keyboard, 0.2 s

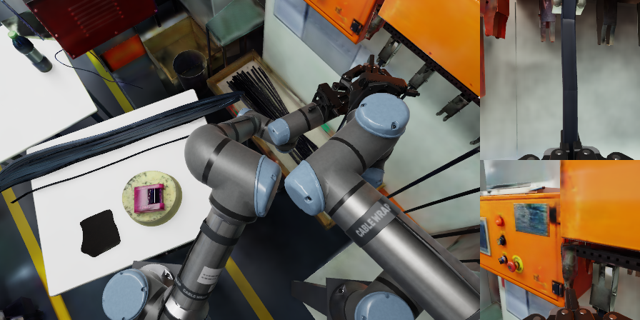R 289 556 465, 25 10 96, 97 0 -25, 0. L 360 755 524, 90 -8 43, 43 0 -90, 6. Camera 1071, -3 93 36, 100 4 0

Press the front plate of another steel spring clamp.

R> d12 w11 L> r1 x6
